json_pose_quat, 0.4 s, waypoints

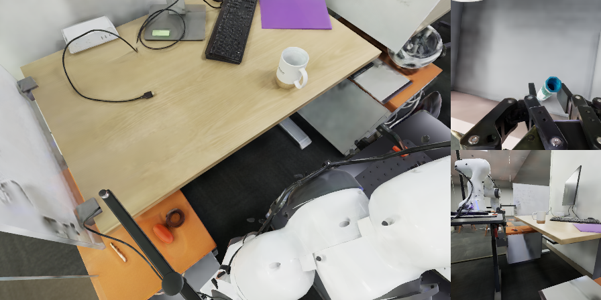R 124 507 -317, 28 38 -88, 16 -92 -35, 33. Camera 163 445 676, 37 -26 -89, -56 -83 1
{"arm": {"position": [0.124, 0.507, -0.317], "rotation": [0.187, -0.969, -0.052, -0.155], "gripper": 0.033}}

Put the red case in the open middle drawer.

{"arm": {"position": [0.124, 0.507, -0.295], "rotation": [0.189, -0.968, -0.049, -0.156]}}
